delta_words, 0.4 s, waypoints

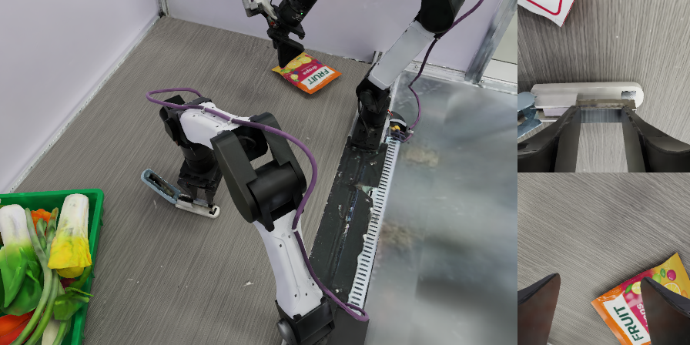R 51 705 907, -55 83 -11, -20 0 98, 69. L -122 822 558, 7 98 17, 95 -1 -31, 33. Camera 868, 0 80 60, 100 0 0

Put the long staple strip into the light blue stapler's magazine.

R down 1 near 1 tipaway 0 open 1 L right 4 down 1 away 4 tipaway 4 tipright 2 close 4
